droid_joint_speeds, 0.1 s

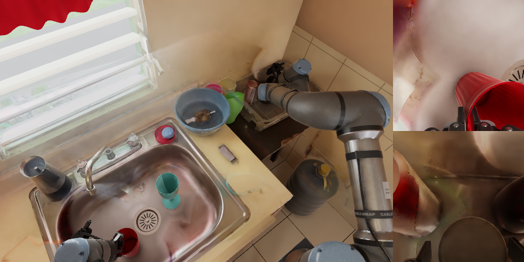R joints -124 -159 -59 -31 103 -31, 706 -863 20, 42 0 -91, 0 -100 0, 88. L joints -88 -110 -140 -15 80 -28, 410 146 94, 10 -18 -98, 49 -85 20, 11. Camera 128 18 1050, 47 -33 -82, -57 -82 0

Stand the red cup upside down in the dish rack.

[0.00, 0.06, -0.02, -0.04, 0.00, 0.00, 0.00, 0.00, 0.06, 0.01, -0.07, 0.00, 0.00, 1.00]
